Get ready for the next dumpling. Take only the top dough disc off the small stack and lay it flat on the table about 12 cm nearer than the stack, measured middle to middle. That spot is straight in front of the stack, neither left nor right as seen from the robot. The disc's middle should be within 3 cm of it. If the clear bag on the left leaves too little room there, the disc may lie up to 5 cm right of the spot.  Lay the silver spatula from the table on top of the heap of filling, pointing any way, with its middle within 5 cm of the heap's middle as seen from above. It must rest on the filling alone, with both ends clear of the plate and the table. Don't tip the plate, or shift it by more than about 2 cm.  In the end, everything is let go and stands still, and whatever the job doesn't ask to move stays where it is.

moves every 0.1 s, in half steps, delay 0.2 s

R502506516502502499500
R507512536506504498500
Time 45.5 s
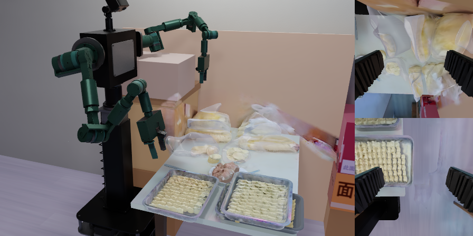C520 R481651567524597491465500406080e419630570 L543625791500600500531500595080e527522853

R510524569511508496500
R514536597515510494500
R514542614518512496500
R514544619519514495500
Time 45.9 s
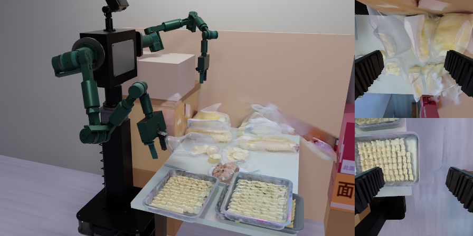C520 R482656577524597495459505409080e418633577 L543625791499600500531500595080e527522853

R516544620519514493500e476528579
R516544618517514494500e471524577
R514544619518512496500
R513544623519514495500
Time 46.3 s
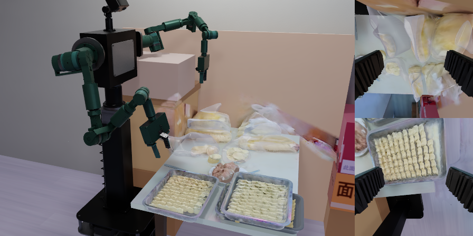C520 R484666601527596505448518416080e414640595 L543625791499600500531500595080e527522853

R514544620519514495500
R514542619519514495500
R514542619519514493500
R514542619519514493500e459500558
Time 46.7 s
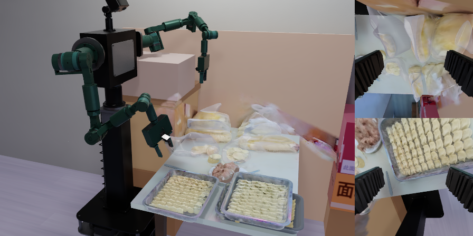C520 R487676626530594514440530426080e406643613 L543625791499600500531500595080e527522853

R512542619519514495500e466496547
R513542621519514495500
R514540619518514496500
R514540614516512496500e485492529
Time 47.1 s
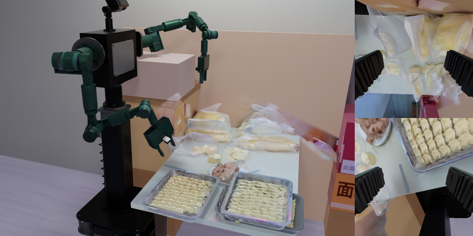C520 R489687651535591523433541439080e398643626 L543625791499600500531500595080e527522853

R515542610511508496500e500496511
R514544601507504495500
R515542599
R514542597e531488521
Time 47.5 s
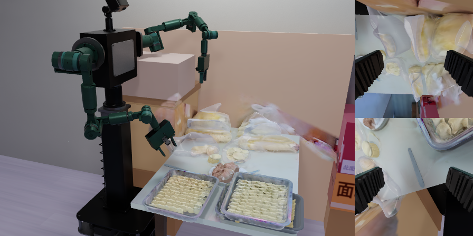C520 R490699674538588528429547449080e395641635 L543625791499600500531500595080e527522853

R513544593e542488510
R516542590
R515542575
R514542561e550482509
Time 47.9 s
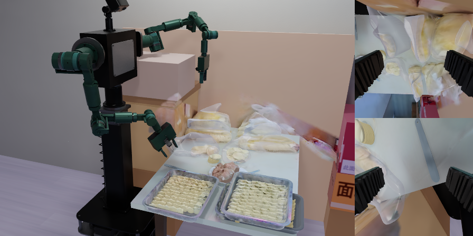C520 R492709692539588528428548450080e399639640 L543625791499600500531500595080e527522853

R511538536e548492487
R511534513
R509520507
R507506508
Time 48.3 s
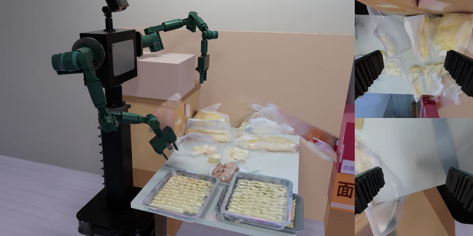C520 R492721704539588529429548449080e408635642 L543625791499600500531500595080e527522853

R507498506e517500487
R507494506e514500486
R508492505
R507492506
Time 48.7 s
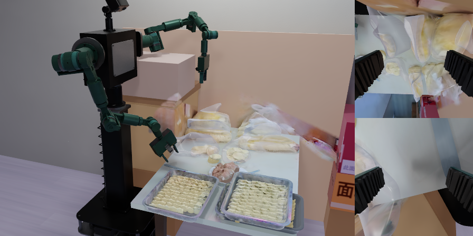C520 R493724704539587529428549450080e411635641 L543625791499600500531500595080e527522853

R507492506
R507492506
R503496503
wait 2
R506506498
R509514495
R507516495
R508514497500502500500
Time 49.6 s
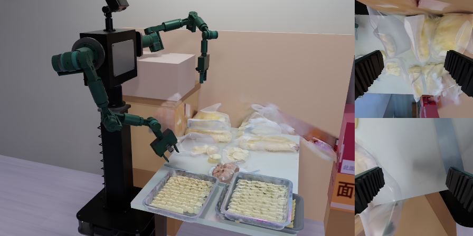C520 R494724705540587529429549450080e412634640 L543625791499600500531500595080e527522853

R504508499e519496489
Re514500486
hold
hold
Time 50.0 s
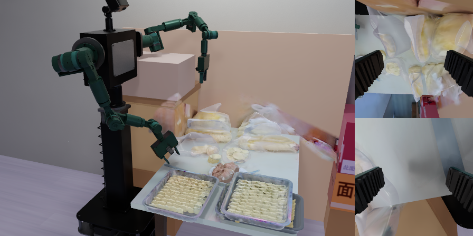C520 R495726704540587529428549451080e415634639 L543625791499600500531500595080e527522853

R499502498
R499504498
R499504498
R497504499
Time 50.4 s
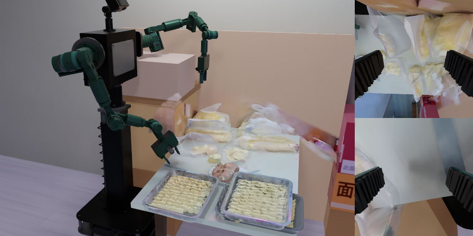C520 R495726704540587529428549450080e416634639 L543625791499600500531500595080e527522853

R497504499e514498486
R499504498e515498484
R500504496
R499504496
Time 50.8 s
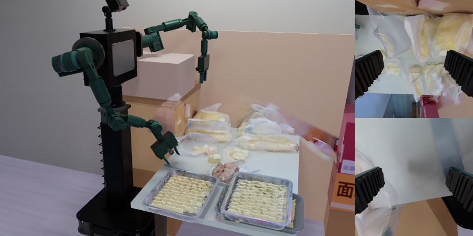C520 R495727704540587529428549451080e417634638 L543625791499600500531500595080e527522853

R499504498
R497504499
R497504499
R497504499e515496488
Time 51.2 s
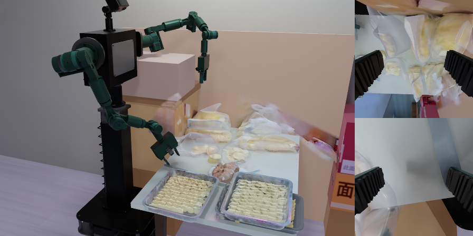C520 R495728703540587529428549450080e418633637 L543625791499600500531500595080e527522853

R499504498e517496487
R500506496
R499506496
R500500500
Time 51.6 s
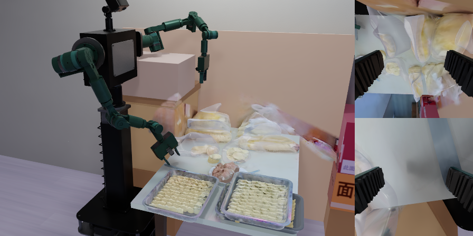C520 R495728704541587529429550451080e420633635 L543625791499600500531500595080e527522853

R500500500
R499504498
R499502498
R497502497
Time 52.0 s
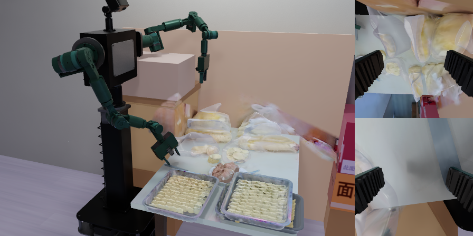C520 R495728704541586529429550451080e420633635 L543625791499600500531500595080e527522853

R497504497
R499504496
hold
hold
